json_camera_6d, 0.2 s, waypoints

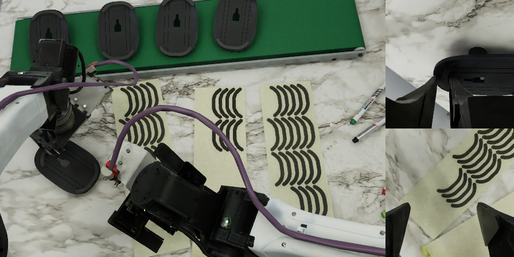R -64 120 768, -58 -10 81, 53 -80 28, 87. L -274 28 886, -18 22 96, 78 63 0, 17. Camera 852, -9 -38 -92
{"right": {"position": [-0.064, 0.120, 0.768], "rotation": [-0.623, -0.587, -0.518, 0.528, -0.803, 0.275], "gripper": 0.087}, "left": {"position": [-0.274, 0.028, 0.886], "rotation": [0.602, -0.746, 0.284, 0.779, 0.627, -0.003], "gripper": 0.017}}

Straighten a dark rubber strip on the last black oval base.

{"right": {"position": [-0.064, 0.120, 0.768], "rotation": [-0.622, -0.588, -0.517, 0.530, -0.802, 0.275], "gripper": 0.087}, "left": {"position": [-0.274, 0.028, 0.886], "rotation": [0.604, -0.745, 0.282, 0.777, 0.629, -0.005], "gripper": 0.014}}
